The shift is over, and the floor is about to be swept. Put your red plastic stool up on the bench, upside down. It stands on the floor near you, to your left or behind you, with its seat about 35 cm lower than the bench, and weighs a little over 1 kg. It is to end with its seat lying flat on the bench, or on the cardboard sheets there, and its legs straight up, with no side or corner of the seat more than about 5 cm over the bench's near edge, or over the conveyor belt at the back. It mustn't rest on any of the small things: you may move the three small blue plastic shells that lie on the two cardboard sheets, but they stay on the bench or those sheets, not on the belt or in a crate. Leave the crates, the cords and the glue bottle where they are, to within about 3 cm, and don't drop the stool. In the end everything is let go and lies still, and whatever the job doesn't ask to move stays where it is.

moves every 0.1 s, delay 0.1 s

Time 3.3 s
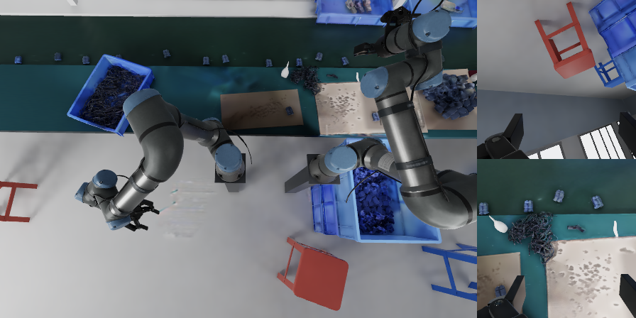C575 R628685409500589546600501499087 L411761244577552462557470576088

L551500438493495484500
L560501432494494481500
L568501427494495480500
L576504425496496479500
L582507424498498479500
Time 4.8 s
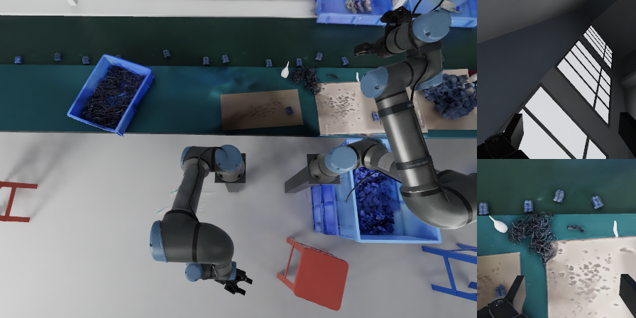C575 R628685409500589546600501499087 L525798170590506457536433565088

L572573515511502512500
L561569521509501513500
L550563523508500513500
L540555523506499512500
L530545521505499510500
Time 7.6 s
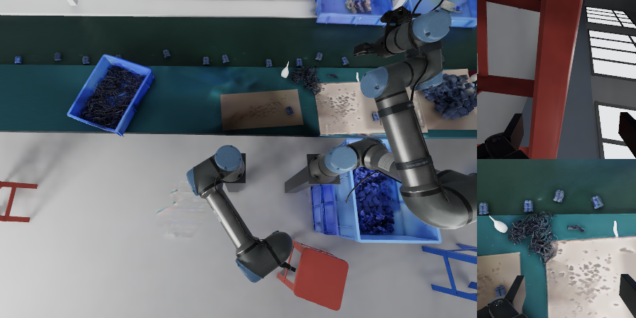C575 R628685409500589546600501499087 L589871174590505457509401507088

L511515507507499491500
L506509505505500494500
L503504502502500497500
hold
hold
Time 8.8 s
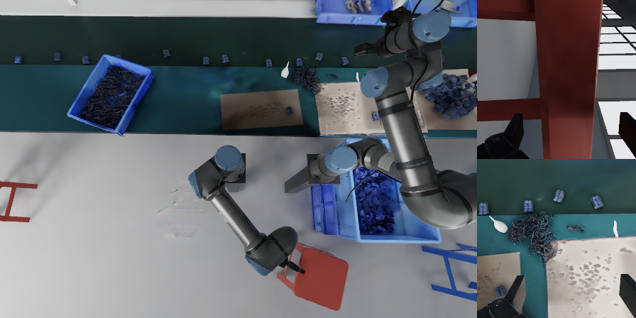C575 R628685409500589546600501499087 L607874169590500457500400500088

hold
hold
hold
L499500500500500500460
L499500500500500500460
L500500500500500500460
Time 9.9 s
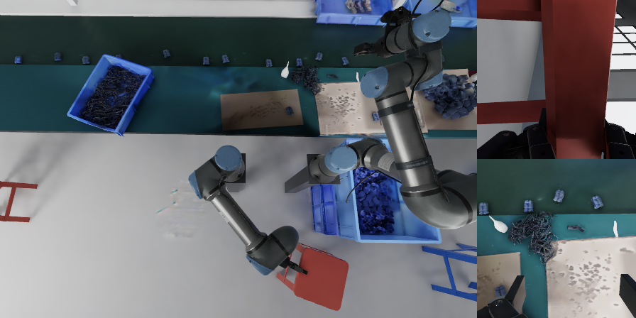C575 R628685409500589546600501499087 L607875170590500457500400500041

L501499499500500500460
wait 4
L500498500
L500496500499500499490
L500492500
L501490499499500497490
L500488500499500497490
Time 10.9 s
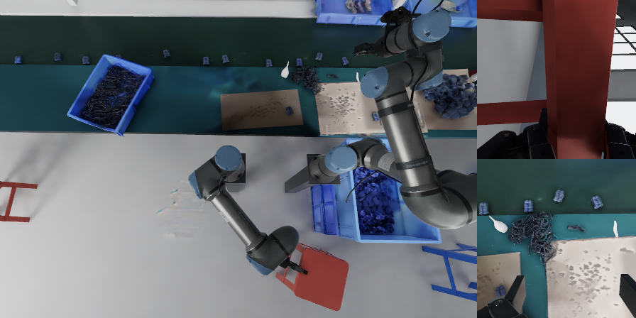C575 R628685409500589546600501499087 L607873170590499457499400500042

L501487499498500496490
L500492500
L501495499
L500498500
L500498500
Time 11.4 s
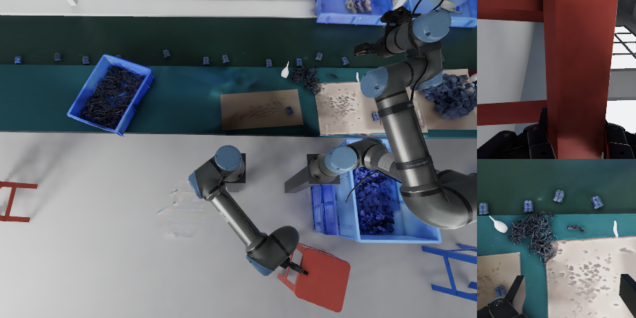C575 R628685409500589546600501499087 L607870170590496457496400501042

L501498500
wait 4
L500498498500500501490
L500494494500500502490
L500488487500500504490
L498481480501500506490
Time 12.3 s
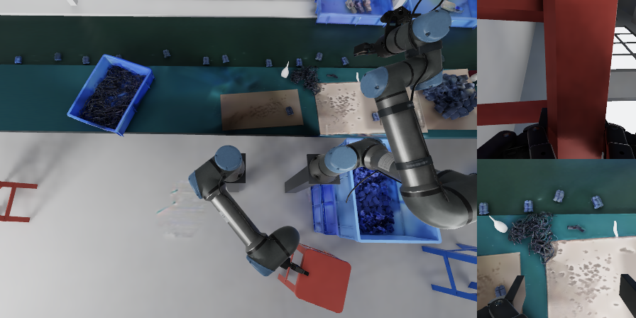C575 R628685409500589546600501499087 L607868168590497457498400502042

L497473475501500508490
L495465472501499509490
L492458471500499510490
L487451471501498510490
L482444473502498510490
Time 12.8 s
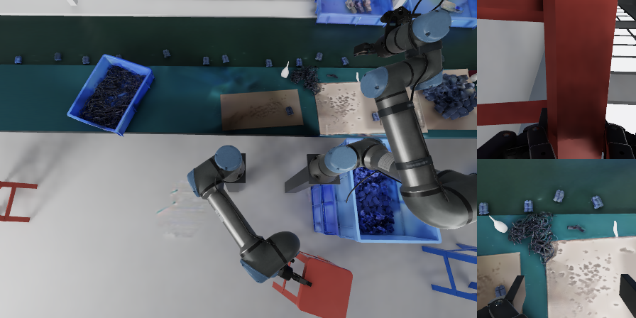C575 R628685409500589546600501499087 L605852156590510458512401500042

L478439476503497510490
L474434480502497510490
L470430485502496510490
L467428492503496509490
L466428497504496508490
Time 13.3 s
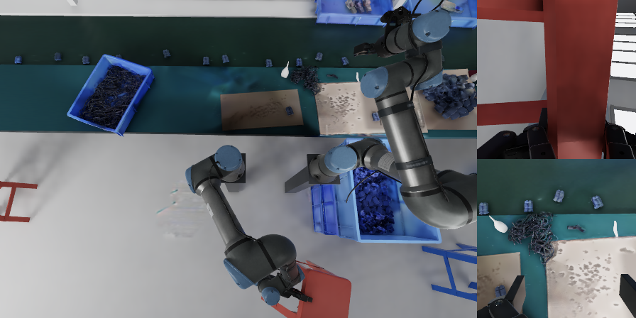C575 R628685409500589546600501499087 L593822147590526464527404497042

L465430502504497506490
L466433506503497505490
L468438509503497504490
L472446511503497504490
L476455510503498503490
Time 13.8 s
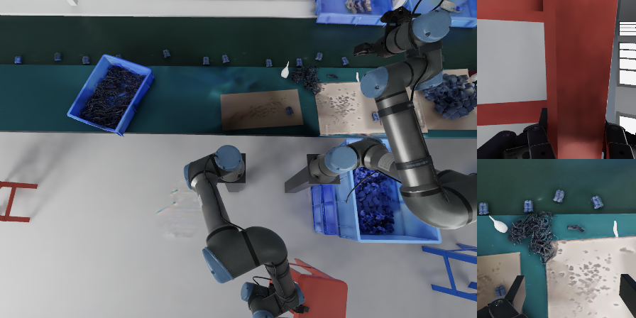C575 R628685409500589546600501499087 L579792149589535470535406494042

L482466509502498502490
L489479506
L495492504
L498498501
L498501501
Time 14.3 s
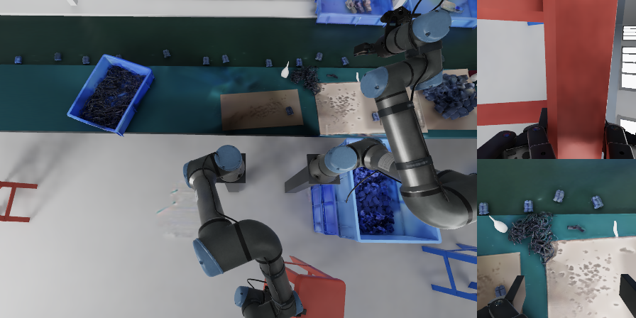C575 R628685409500589546600501499087 L574783152589537471536407493042

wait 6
L495500503500501501490
L490499506501501503490
L485498508501502504490
L485496507501502503490
L485496508500502503490
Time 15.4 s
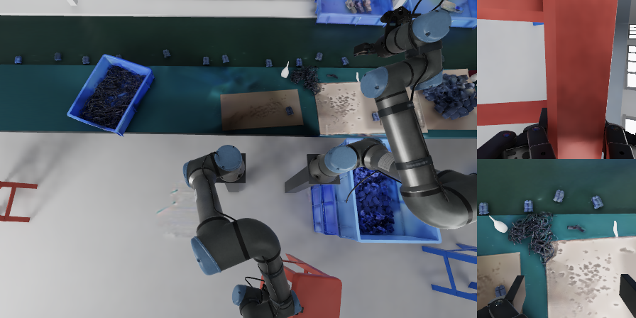C575 R628685409500589546600501499087 L570782154587540471540409491042

L486496508500502503490
L486497508500501503490
L486497508501501503490
L485497508501501503490
L486497509501502503490
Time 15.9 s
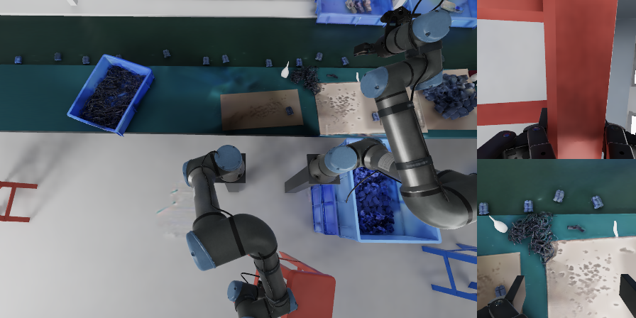C575 R628685409500589546600501499087 L563781158584545470544411489042

L486497507500502502490
L486497508500501502490
L485497508501501503490
L485498509501501503490
L485498508501502503490
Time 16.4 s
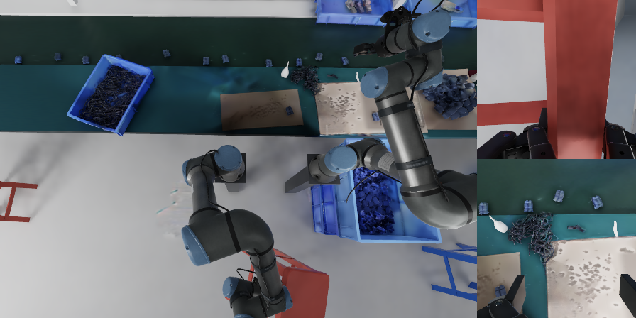C575 R628685409500589546600501499087 L557780161582548468547413487042

L485498508500502503490
L485497508501502503490
L486497508501501503490
L486497508
L486498508500501503490
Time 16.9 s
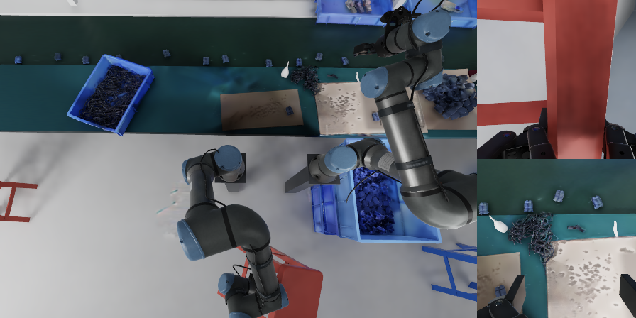C575 R628685409500589546600501499087 L551779165579552467550415486042

L485498509501501503490
L486498509501502504490
L485498509501501503490
L486497509501501503490
L485497508501501503490
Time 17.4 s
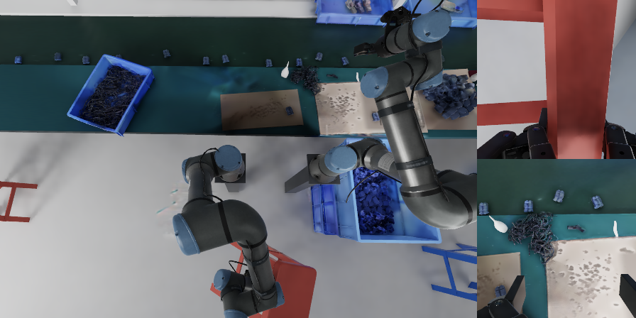C575 R628685409500589546600501499087 L544778168576556466554417484042

L486497509501501503490
L485498508501502504490
L485498509501502504490
L485498509501502504490
L485498509501501504490
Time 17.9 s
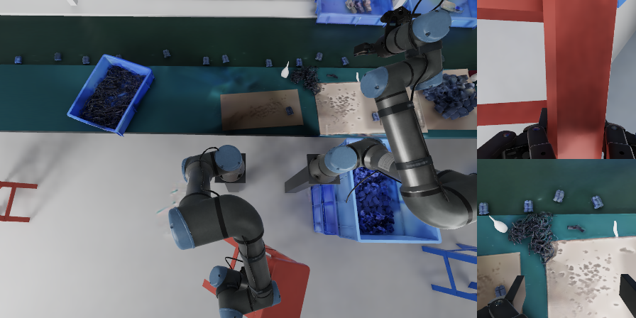C575 R628685409500589546600501499087 L538777172572561465558421481042

L486498509501501504490
L486498509501501504490
L486498509502501503490
L485498509502501504490
L485498509502502504490
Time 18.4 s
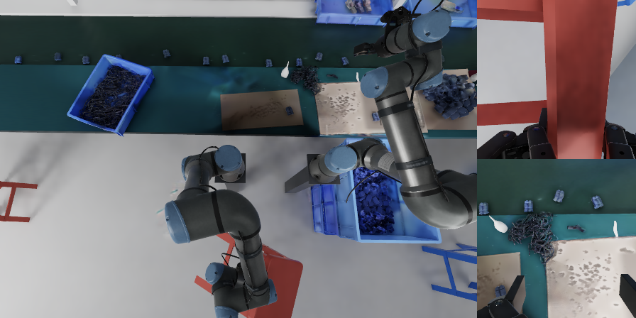C575 R628685409500589546600501499087 L531777176568565466562425478042

L485497509501502505490
L485498509502502504490
L485498510502501505490
L485498509502501504490
L486498509501501504490
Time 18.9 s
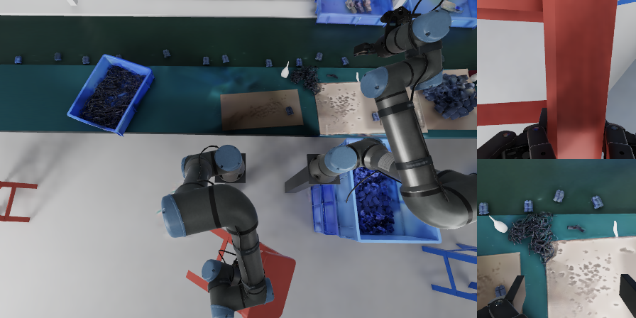C575 R628685409500589546600501499087 L525775180562571466567430475042

L486498509501502504490
L486498510502502505490
L485498510502502506490
L485498509502501505490
L485498509502501505490
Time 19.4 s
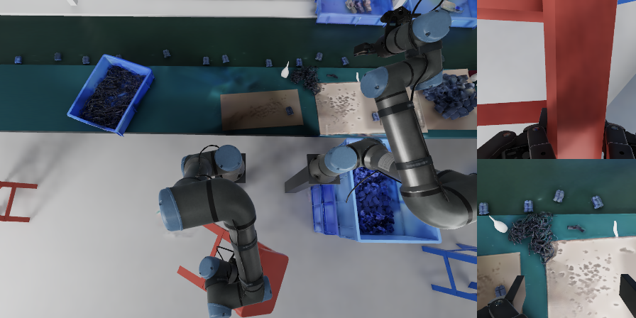C575 R628685409500589546600501499087 L519774184556576466571435472042

L485498509502502505490
L486497510502502506490
L485498510502502506490
L486498510503501505490
L486498510503502505490
